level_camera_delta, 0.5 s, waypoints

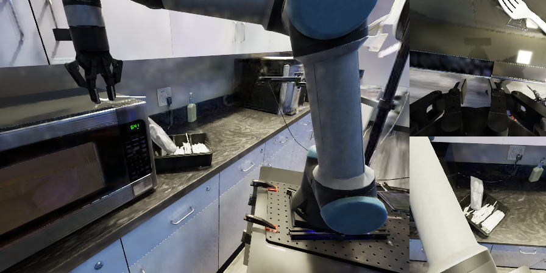R -268 107 520, 1 100 0, 59 0 81, 33. Camera 493, -1 41 91, 100 2 0

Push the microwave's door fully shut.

R490494575500435500499
